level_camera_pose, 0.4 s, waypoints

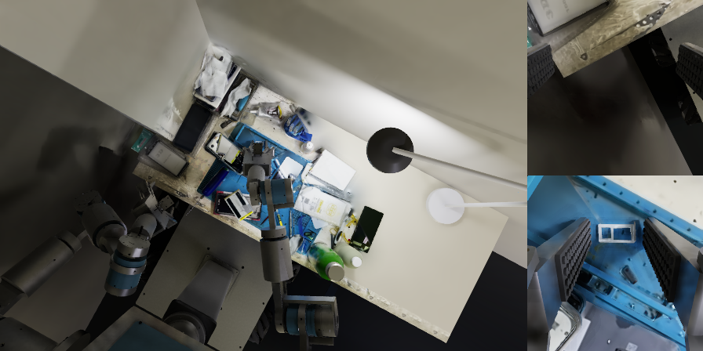R -15 1079 162, 2 88 47, 100 -1 -2, 38. L -309 950 -16, -16 95 25, 51 30 -81, 86. Camera 1098, 0 100 5, 100 0 0
R496770290502588547600499498038 L423737246484595525551530419086

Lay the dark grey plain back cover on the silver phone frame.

R496763290502588547600499497041 L424737246484595526550530419086
